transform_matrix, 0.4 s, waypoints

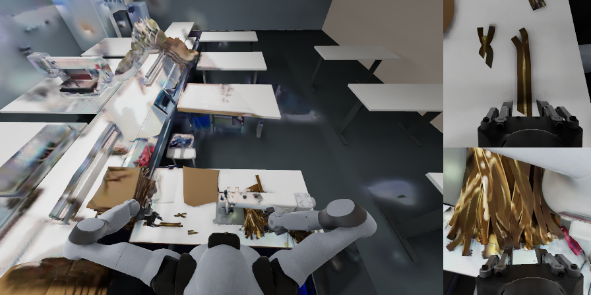R 271 -284 60, 12 -4 -99, 25 -96 7, 38. L 304 459 19, -2 -34 -94, -100 7 0, 42. Camera -42 -5 1266, 65 3 -76, 3 -100 -2
right matrix: 0.960 0.254 0.116 0.271 0.261 -0.964 -0.044 -0.284 0.101 0.072 -0.992 0.060; gripper: 0.038
left matrix: -0.064 -0.998 -0.022 0.304 -0.938 0.068 -0.339 0.459 0.340 -0.001 -0.940 0.019; gripper: 0.042

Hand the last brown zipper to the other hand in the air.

right matrix: 0.960 0.253 0.115 0.281 0.260 -0.965 -0.045 -0.283 0.100 0.073 -0.992 0.038
left matrix: -0.064 -0.998 -0.023 0.303 -0.938 0.068 -0.340 0.459 0.341 0.000 -0.940 0.018
